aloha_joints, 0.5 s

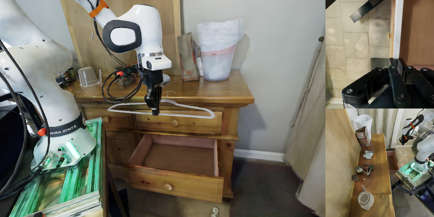R joints -20 -19 13 -166 2 145 26, 323 -57 56, -6 -4 -100, 56 82 -6, 11. Camera 208 -583 347, 24 85 -46, 94 -32 -11
[-0.350, -0.330, 0.226, -2.897, 0.027, 2.537, 0.451, 0.12]

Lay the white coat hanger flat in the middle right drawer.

[-0.407, 0.367, 0.098, -2.689, -1.004, 2.920, 1.293, 0.00]
